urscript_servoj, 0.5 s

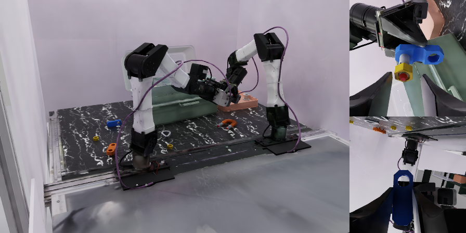R joints 0 108 78 -82 -48 47, 260 -162 150, -25 74 -62, -87 -46 -19, 26. L joints -64 89 48 22 5 98, 227 -114 190, 34 -89 -32, 0 34 -94, 40. Camera -919 553 583, 86 -35 -37, -38 -93 0
servoj([-0.0008, 1.8812, 1.3581, -1.4269, -0.8410, 0.8212]) # right
rq_move(182) # right
servoj([-1.1160, 1.5591, 0.8408, 0.3926, 0.0825, 1.7189]) # left
rq_move(143) # left

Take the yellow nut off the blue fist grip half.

rq_move(255) # right
servoj([-1.1205, 1.5592, 0.8428, 0.3963, 0.0937, 1.7177]) # left
rq_move(157) # left
